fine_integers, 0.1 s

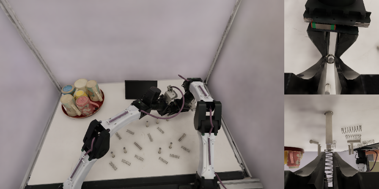R 415 -227 80, -14 47 -87, -96 -27 1, 14. L 411 -211 121, 30 -80 -51, -93 -36 1, 15. Camera -105 -46 859, 66 -1 -75, -5 -100 -3
41514,-22657,8003,-22124,16816,5867,1416,41090,-21143,12078,19217,-13132,10786,1488

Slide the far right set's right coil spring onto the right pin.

41464,-22573,7493,-22044,16874,6103,0,41080,-21101,11854,19235,-13082,10732,1288
